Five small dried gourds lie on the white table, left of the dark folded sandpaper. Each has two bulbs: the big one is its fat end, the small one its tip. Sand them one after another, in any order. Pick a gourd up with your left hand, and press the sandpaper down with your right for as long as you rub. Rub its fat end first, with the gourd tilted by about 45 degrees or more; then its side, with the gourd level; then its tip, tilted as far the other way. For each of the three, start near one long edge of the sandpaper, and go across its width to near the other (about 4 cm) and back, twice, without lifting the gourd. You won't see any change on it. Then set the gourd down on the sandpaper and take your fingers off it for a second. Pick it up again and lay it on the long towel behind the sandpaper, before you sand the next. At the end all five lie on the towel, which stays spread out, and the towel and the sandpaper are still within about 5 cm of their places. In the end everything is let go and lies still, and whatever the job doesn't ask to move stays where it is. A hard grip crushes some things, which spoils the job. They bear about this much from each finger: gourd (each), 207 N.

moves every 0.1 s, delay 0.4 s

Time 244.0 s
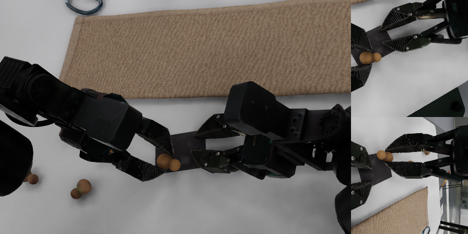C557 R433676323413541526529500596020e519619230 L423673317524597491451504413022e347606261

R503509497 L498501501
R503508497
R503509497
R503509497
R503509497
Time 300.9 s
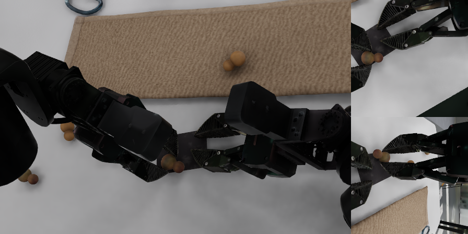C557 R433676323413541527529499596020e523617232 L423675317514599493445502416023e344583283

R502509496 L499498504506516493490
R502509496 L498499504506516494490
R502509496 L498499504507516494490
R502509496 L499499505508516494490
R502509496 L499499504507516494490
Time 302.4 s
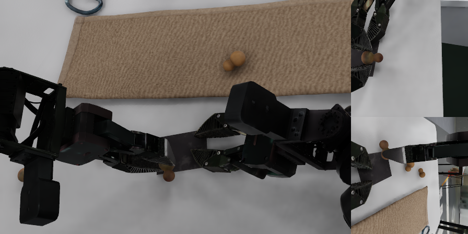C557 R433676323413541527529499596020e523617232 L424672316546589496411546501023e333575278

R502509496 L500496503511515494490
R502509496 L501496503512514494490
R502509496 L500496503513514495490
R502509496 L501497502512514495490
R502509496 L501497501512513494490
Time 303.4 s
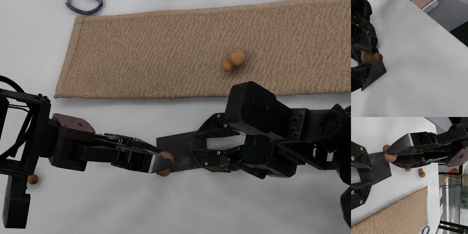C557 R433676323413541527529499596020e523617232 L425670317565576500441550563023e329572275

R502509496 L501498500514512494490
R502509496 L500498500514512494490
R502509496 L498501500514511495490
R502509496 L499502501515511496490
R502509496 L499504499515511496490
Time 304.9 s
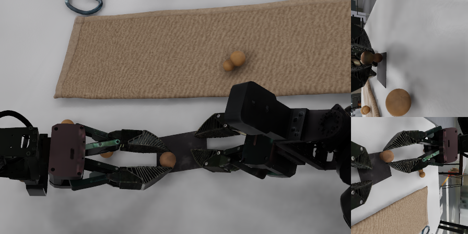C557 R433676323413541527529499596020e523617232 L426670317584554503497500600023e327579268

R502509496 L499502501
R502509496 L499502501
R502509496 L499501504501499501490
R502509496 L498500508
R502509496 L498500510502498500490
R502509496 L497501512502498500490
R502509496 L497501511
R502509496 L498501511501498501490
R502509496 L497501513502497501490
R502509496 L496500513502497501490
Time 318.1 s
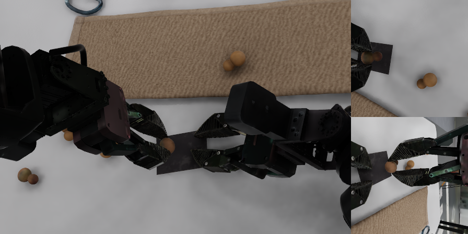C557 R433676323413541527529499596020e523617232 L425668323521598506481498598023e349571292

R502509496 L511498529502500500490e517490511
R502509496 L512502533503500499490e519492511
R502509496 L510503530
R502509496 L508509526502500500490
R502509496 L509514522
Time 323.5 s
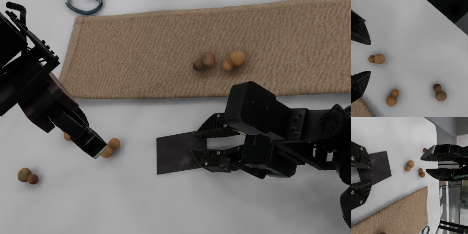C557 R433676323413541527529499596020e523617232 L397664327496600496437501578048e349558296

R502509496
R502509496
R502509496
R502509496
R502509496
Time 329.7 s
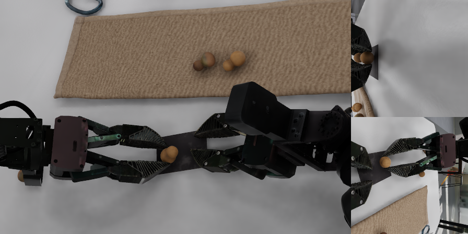C557 R433676323413541527530500596020e524617233 L424674320580560502498499600022e331573276

R503509496 L496502513501497501490
R503509496 L495502513501497501490
R503509496 L493500514502497501490
R503509496 L493501503500499501490
R503509496 L497503492499501501490
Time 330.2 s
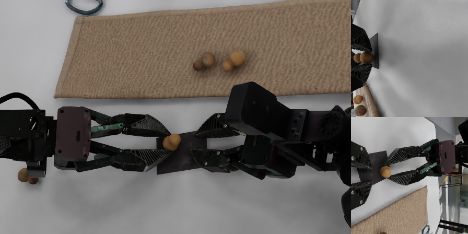C557 R433676323413541527530500596020e524617233 L425674325580560505496497600022e332574277

R503509496 L501503488498502501490
R503509496 L501503485
R503509496 L501503483498502500490
R503509496 L501504483498502500490
R503509496 L503505483497502500490
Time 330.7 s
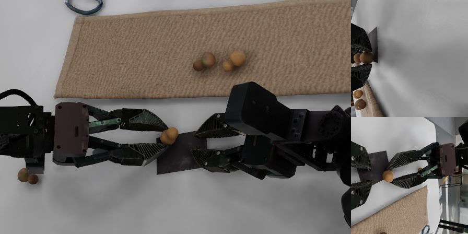C557 R433676323413541527530500596020e524617233 L424674327580560507495496600022e332574277

R503509496 L504506482497502500490
R503509496 L502504481497503500490
R503509496 L501503479497503500490
R503509496 L499503489
R503509496 L497503501499500501490
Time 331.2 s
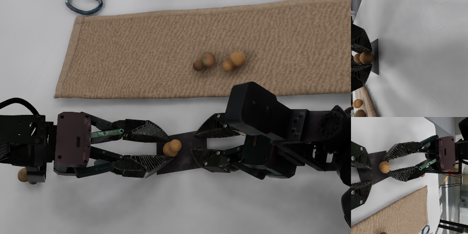C557 R433676323413541527530500596020e524617233 L425674322580560504497497600022e331574276

R503509496 L496502508501498501490
R503509496 L495502511501497501490
R503509496 L493502514502497501490
R503509496 L494503516502497501490
R503509496 L495502515501497501490
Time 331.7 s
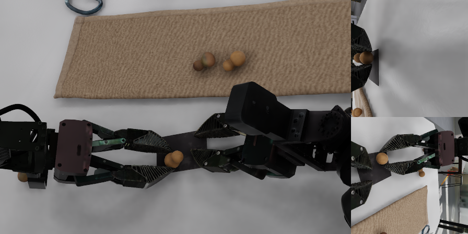C557 R433676323413541527530500596020e524617233 L425674318580559500500500600022e331574276

R503509496 L493501514501497502490
R503509496 L492501514502497502490
R503509496 L492500516502497501490
R503509496 L494501515
R503509496 L497503514501498501490
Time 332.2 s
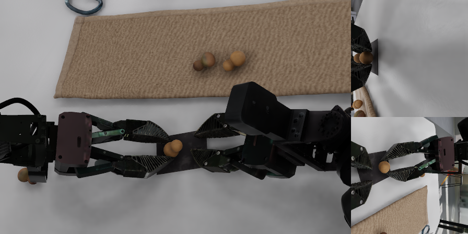C557 R433676323413541527530500596020e524617233 L425674322580559503497498600022e332575277

R503509496 L498503502500499501490
R503509496 L497503492499500501490
R503509496 L497502487498501501490
R503509496 L498502485
R503509496 L499502485498502500490
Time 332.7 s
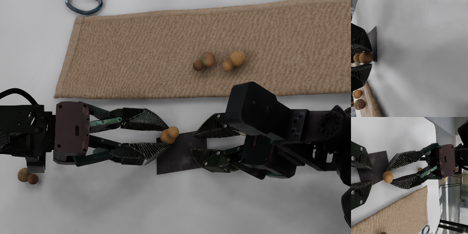C557 R433676323413541527530500596020e524617233 L424674328580560507495496600022e333575277

R503509496 L501503485498503500490
R503509496 L501502485498502500490
R503509496 L502503485
R503509496 L502505488498501501490
R503509496 L502504489498502501490
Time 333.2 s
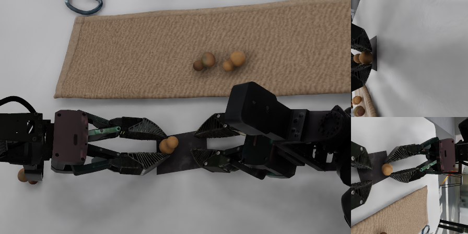C557 R433676323413541527530500596020e524617233 L423674323580560505496497600022e331574276

R503509496 L501502486498502500490
R503509496 L499500484498503500490
R503509496 L496500490
R503509496 L497500496
R503509496 L500501499
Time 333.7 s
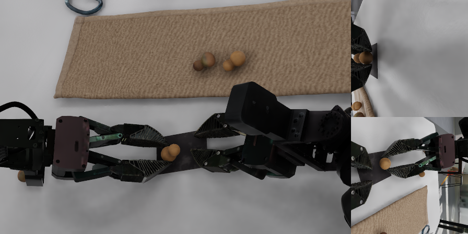C557 R433676323413541527530500596020e524617233 L424674319580560502498498600022e331574276

R503509496
R503509496
R503509496
R503509496
R503509496
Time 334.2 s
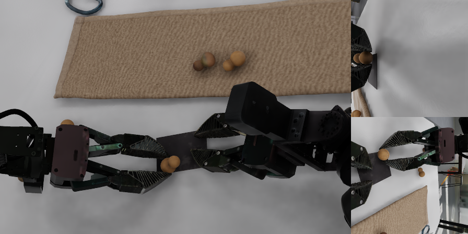C557 R433676323413541527530500596020e524617233 L424674316580560500500500600022e330573275

R503509496
R503509496
R503509496
R503509496
R503509496
R503509496
R503509496
R503509496
R503509496
R503509496 L500495500496497506490
R503509496 L500490501492493513490
R503509496 L500488501491492515490
R503509496 L502487502492492514490
R503509496 L503490503493492513490
R503509496 L505493503494492513490
R503509496 L504495503494491514490
R503509496 L504495502494491514490
R503509496 L504496503495491514490
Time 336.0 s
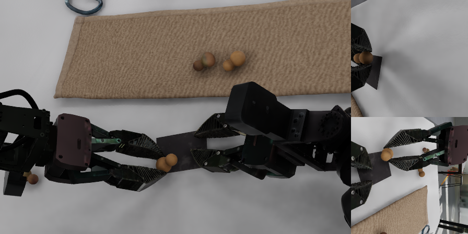C557 R433676323413541527530500596020e524617233 L423673316562578500485512598022e330566278

R503509496 L504496503495490514490
R503509496 L503497504496489514490
R503509496 L502499504497489514490
R503509496 L502502503497489515490
R503509496 L502503503497488515490
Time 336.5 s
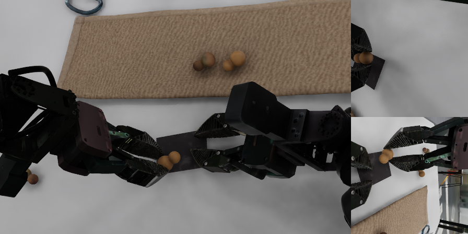C557 R433676323413541527530500596020e524617233 L423672316538593500464515592022e339563288

R503509496 L503504502498488514490
R503509496 L501506501498488514490
R503509496 L500505499498493508490
R503509496
R503509496 L498500501
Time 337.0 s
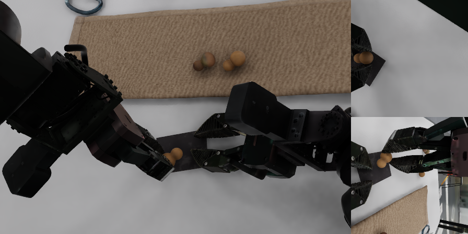C557 R433676323413541527530500596020e524617233 L423673317510600501442505582022e355564298

R503509496 L498500501
R503509496 L498501501
R503509496
R503509496
R503509496
R503509496 L498499506
R503509496 L497498511
R503509496 L496498515
R503509496 L499499514
R503509496 L501501511
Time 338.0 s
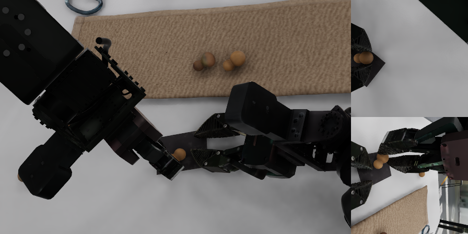C557 R433676323413541527530500596020e524617233 L424674317500600499436501577022e363565300

R503509496 L500501513
R503509496 L499499517
R503509496 L499496520503500500490
R503509496 L499494517
R503509496 L501497511
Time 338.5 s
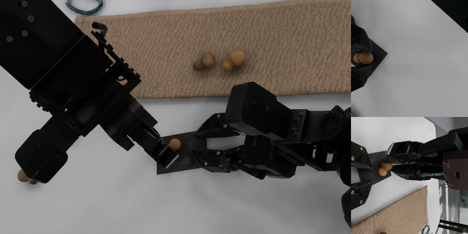C557 R433676323413541527530500596020e524617233 L422674321500600497436502577022e365564301

R503509496 L503501499
R503509496 L505503485
R503509496 L507505479
R503509496 L506504481
R503509496 L507502480
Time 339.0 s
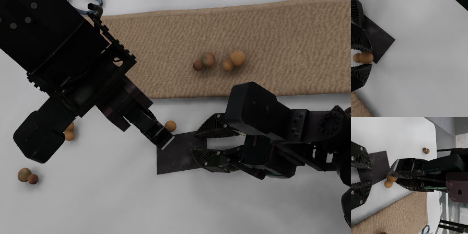C557 R433676323413541527530500596020e524617233 L420674329499600500435500576022e366564302

R503509496 L507502476
R503509496 L507501475
R503509496 L506499475
R503509496 L504499490
R503509496 L502500508
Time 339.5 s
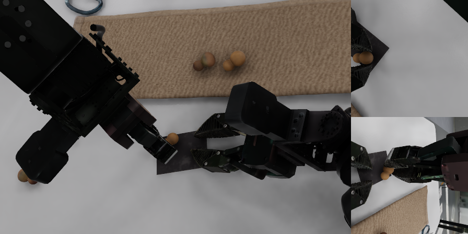C557 R433676323413541527530500596020e524617233 L421675323499600502435498576022e363565301

R503509496 L501499515
R503509496 L501497518
R503509496 L500495522504499500490
R503509496 L500495520
R503509496 L502498513
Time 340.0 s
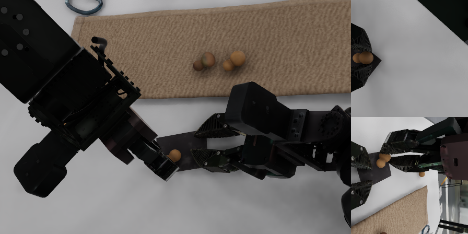C557 R433676323413541527530500596020e524617233 L422675317500600497436502577022e363565300

R503509496 L502501513
R503509496 L502502512
R503509496 L502502512
R503509496 L503501501
R503509496 L504499492
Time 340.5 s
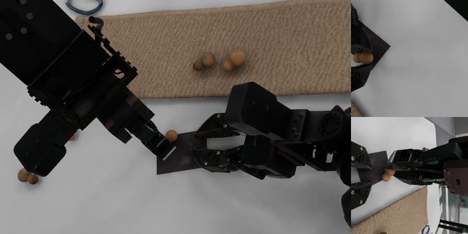C557 R433676323413540527530500596020e524617233 L421674325500600500435500576022e364564301

R503509496 L505497487
R503509496 L506498483
R503509496 L506500485
R503509496 L505501487
R503509496 L505501489e497507497
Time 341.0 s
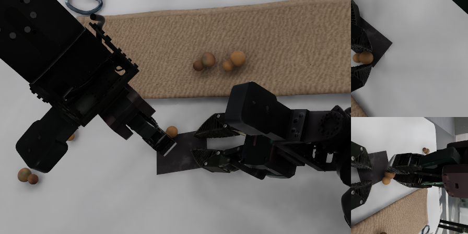C557 R433676323413540527530500596020e524617233 L420675325499600501435499576022e365564301

R503509496 L505502492e499507498
R503509496 L505501490
R503509496 L505500488
R503509496 L506499485
R503509496 L506499486
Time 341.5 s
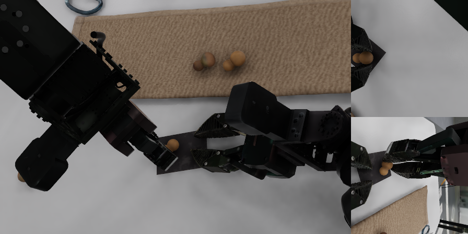C557 R433676323413540527530500596020e524617233 L421675321499600502435498576022e362565300

R503509496 L504501492
R503509496 L503501496
R503509496 L503500497
R503509496 L503500497
R503509496 L503500497
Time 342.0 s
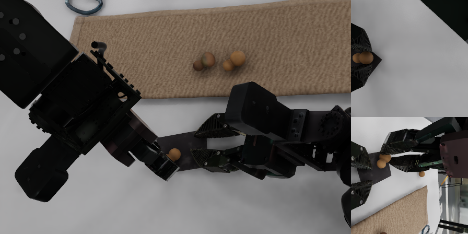C557 R433676323413540527530500596020e524617233 L422675317499600501435499576022e361566300

R503509496 L500500500
R503509496
R503509496 L500499500
R503509496
R503509496
R503509496
R503509496
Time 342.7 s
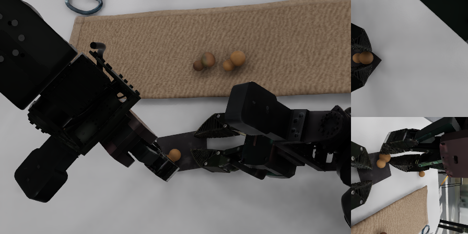C557 R433676323413540527530500596020e524617233 L422675317500600501435499576022e360566299

R503509496
R503509496
R503509496
R503509496
R503509496
R503509496 L501495500500492497490
R503509496 L501490501500485493490
R503509496 L500491501499483491490
R503509496 L501493499498484490490
R503509496 L502497499498484490490
R503509496 L502499500498483491490
R503509496 L502500499496483491490
R503509496 L501500499496484490490
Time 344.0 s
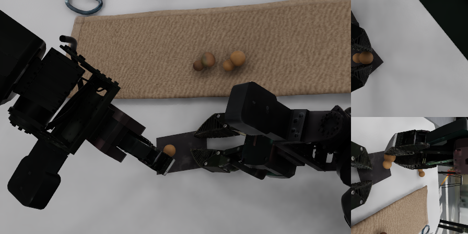C557 R433676323413540527530500596020e524617233 L422671317510600500422508562022e352566295

R503509496 L501501500496484491490
R503509496 L501501499495484491490
R503509496 L502500499494484490490
R503509496 L500500499493484491490
R503509496 L500500500493485491490
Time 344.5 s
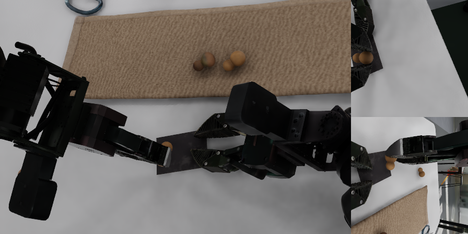C557 R433676323413541527530500595020e524617233 L422671317527596499410526534022e341568288

R503509496 L500501501493485491490
R503509496 L499502501492484492490
R503509496 L500501501492485491490
R503509496 L499500501491486491490
R503509496 L498500501491485492490
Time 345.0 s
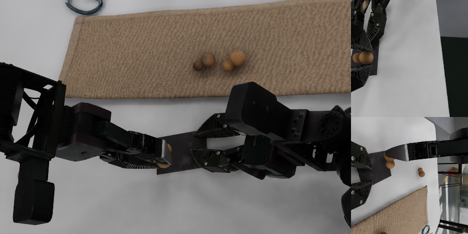C557 R433676323413540527530500596020e524617233 L423670316544590497410544504022e334570281

R503509496 L499499502490486492490
R503509496 L499500500489487491490
R503509496 L499500502490487491490
R503509496 L498500500489487492490
R503509496 L499500500488487492490
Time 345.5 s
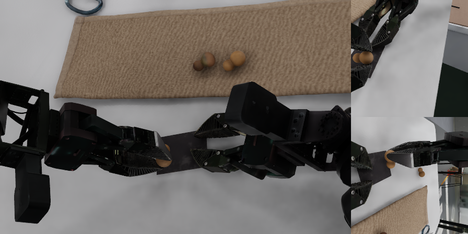C557 R433676323413540527530500596020e524617233 L424670316559581496422556472022e330572276

R503509496 L499500500488488491490
R503509496 L499500500487489491490
R503509496 L500501500487489492490
R503509496 L501501499487490492490
R503509496 L500501498486491491490
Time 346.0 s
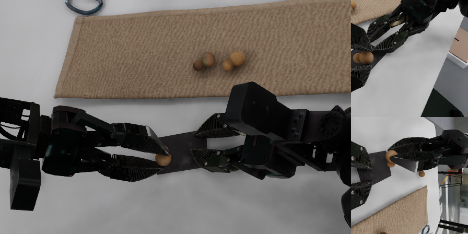C557 R433676323413540527530500595020e524617233 L424669317572569496441558443022e329574274

R503509496 L500501499485491491490
R503509496 L500502499485491492490
R503509496 L500502498485492492490
R503509496 L500501498485492492490
R503509496 L501503498485492492490
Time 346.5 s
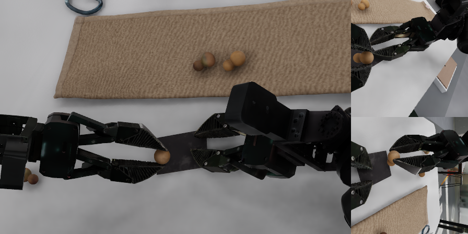C557 R433676323413540527530500595020e524617233 L425667317583555495463548420022e331578273

R503509496 L501504498485493491490
R503509496 L501506498484494491490
R503509496 L500508498484494491490
R503509496 L501509498485495492490
R503509496 L501510498485496493490
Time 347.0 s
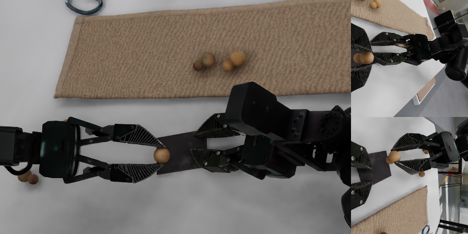C557 R433676323413540527530500595020e524617233 L425667317591540495483527405022e335585273

R503509496 L501506500490497495490
R503509496 L500504500496499498490
R503509496 L500502500
R503509496 L500502500
R503509496 L500502500
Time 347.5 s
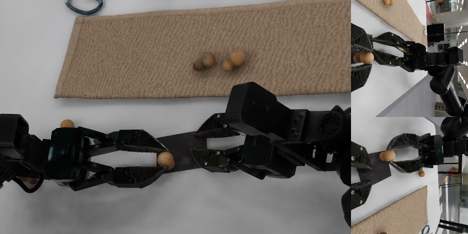C557 R433676323413540527530500595020e524617233 L425669316597525494493502400022e341594272

R503509496 L500502500
R503509496
R503509496
R503509496
R503509496 L499501506500498500490
R503509496 L498500512501497500490
R503509496 L498500514501496500490
R503509496 L498500513501496500490
R503509496 L499501511
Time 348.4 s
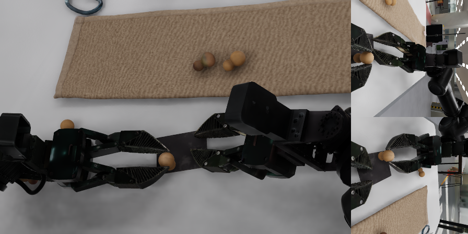C557 R433676323413540527530500595020e524617233 L425670317597524494494500400022e343596271

R503509496 L500501511500498500490
R503509496 L500500512501497500490
R503509496 L499500512501496500490
R503509496 L498500512500496500490
R503509496 L499501510500497500490
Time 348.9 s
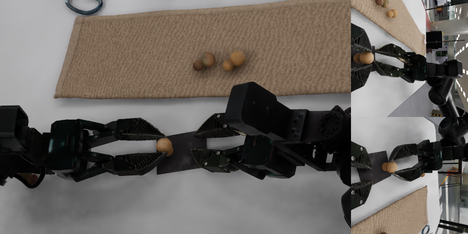C557 R433676323413540527530500595020e524617233 L424670323597524500499501400022e344597272

R503509496 L502501498500501500490
R503509496 L504501486499504500490
R503509496 L504501481499505500490
R503509496 L503502482499505500490
R503509496 L503502482498505500490
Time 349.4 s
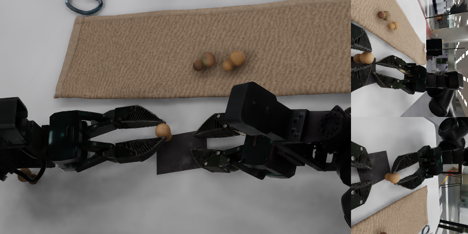C557 R433676323413540527530500595020e524617233 L424670328597524505505503400022e345597272

R503509496 L504502481498505500490
R503509496 L503501482498504500490
R503509496 L503501481498504500490
R503509496 L500501494499501500490
R503509496 L499501508501498500490
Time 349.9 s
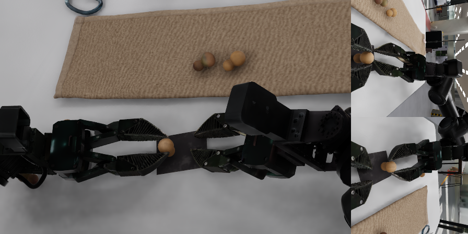C557 R433676323413540527530500595020e524617233 L425670321597524498498501400022e344597271

R503509496 L498501513501497501490
R503509496 L497501514501497501490
R503509496 L497501514501497501490
R503509496 L497501514501496500490
R503509496 L497501515500496500490
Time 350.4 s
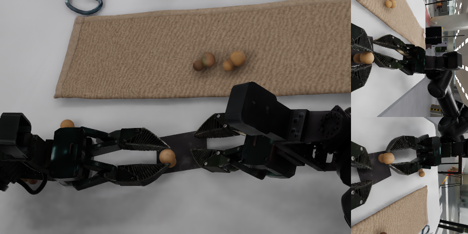C557 R433676323413540527530500595020e524617233 L426670318597523496496500400022e343596271

R503509496 L498501513500497500490
R503509496 L499501512501497500490
R503509496 L498501512501497501490
R503509496 L500501499499500501490
R503509496 L502501488499503500490
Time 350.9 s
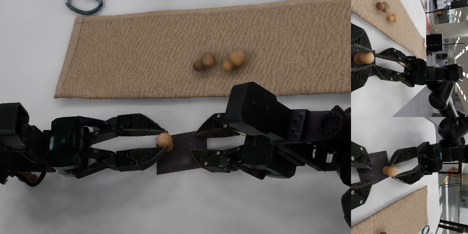C557 R433676323413540527530500595020e524617233 L424670325597524502502502400022e345597272

R503509496 L503501483499505500490
R503509496 L504502482498505500490
R503509496 L503501484498504500490
R503509496 L502501486499503500490
R503509496 L502502488499503500490
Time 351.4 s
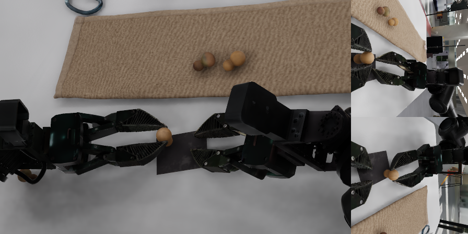C557 R433676323413540527530500595020e524617233 L424670326597524503502502400022e345597272

R503509496 L501502492
R503509496 L502501491
R503509496 L502501490499502500490
R503509496 L501501489499503500490
R503509496 L502501490499503500490
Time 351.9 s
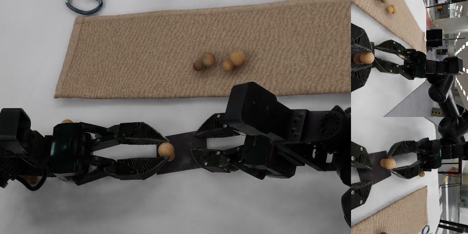C557 R433676323413540527530500595020e524617233 L425670320597524497497501400022e344597271

R503509496 L501501492
R503509496 L501501495
R503509496 L500501497
R503509496 L500501497
R503509496 L500501497
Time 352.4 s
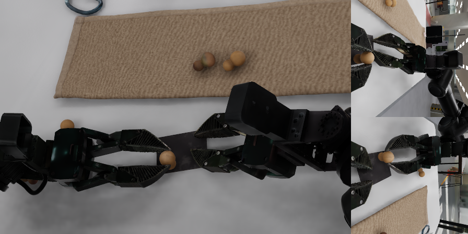C557 R433676323413540527530500595020e524617233 L426670317597524494494500400022e343596271

R503509496 L500501498
R503509496 L500501498
R503509496
R503509496
R503509496 L500497500500500509490
R503509496 L500493502500500517490
R503509496 L498490503500501519490
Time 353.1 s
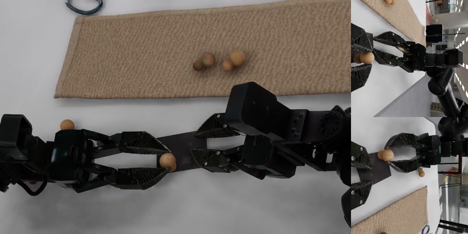C557 R433676323413540527530500595020e524617233 L426670316597524494493500400022e342594271

R503509496 L500488505501500518490
R503509496 L503489506501501518490
R503509496 L503493505501501518490
R503509496 L503494506501500518490
R503509496 L502495505501500518490
R503509496 L503495506502500518490
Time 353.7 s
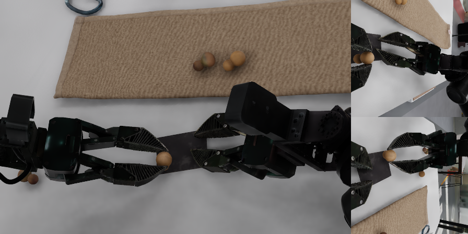C557 R433676323413540527530500595020e524617233 L424669317585553494495497400022e330578273

R503509496 L503496506501500518490
R503509496 L505496505501501518490
R503509496 L504496506501501518490
R503509496 L504498506501501518490
R503509496 L504499507502500518490
